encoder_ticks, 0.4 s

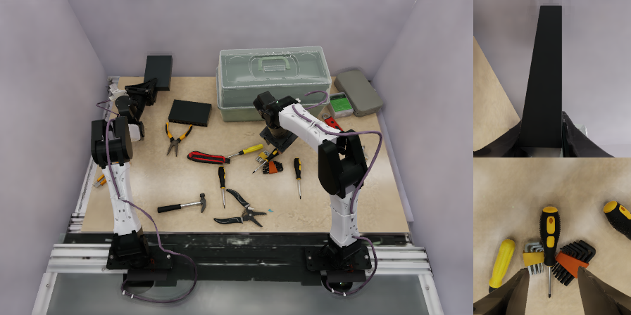R joints 31 118 96 -61 22 74, 374 -134 85, 26 -27 -93, -72 -69 0, 49. L joints 11 147 87 63 20 -91, 644 332 108, 99 -16 3, -3 1 100, 28. Camera -159 14 975, 48 -1 -88, 0 -100 1
2396,3394,3141,1355,2303,2889,49,2168,3716,3034,2770,2277,1011,28

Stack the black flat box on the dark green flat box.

2396,3394,3141,1355,2303,2889,50,2169,3723,3035,2761,2278,1014,0
